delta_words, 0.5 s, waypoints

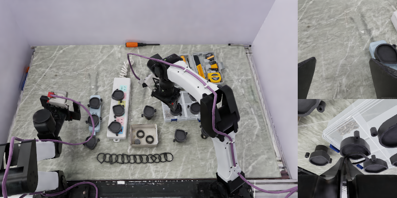R 109 885 484, 2 100 -4, 54 2 84, 4. L -321 870 500, 12 17 98, 99 10 -14, 88. Camera 976, 1 86 51, 100 -1 0

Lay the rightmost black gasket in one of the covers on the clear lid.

R right 1 tipleft 2 close 4 L tipaway 0
